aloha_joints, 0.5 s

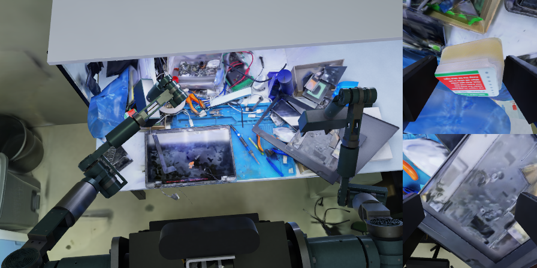R joints -71 73 100 -113 18 134 -4, 424 -417 131, 1 0 -100, 2 -100 0, 80. L joints -136 -105 145 -53 -9 115 33, 555 228 99, 1 49 -87, -99 -14 -9, 57. Camera 7 12 1297, 35 -2 -94, -8 -100 -1
[-2.367, -1.829, 2.530, -0.924, -0.153, 1.999, 0.582, 0.72, -1.237, 1.268, 1.741, -1.971, 0.309, 2.331, -0.064, 1.00]

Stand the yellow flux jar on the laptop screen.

[-2.280, -1.812, 2.589, -1.051, -0.077, 1.983, 0.716, 0.20, -1.242, 1.269, 1.740, -1.976, 0.309, 2.332, -0.062, 1.00]
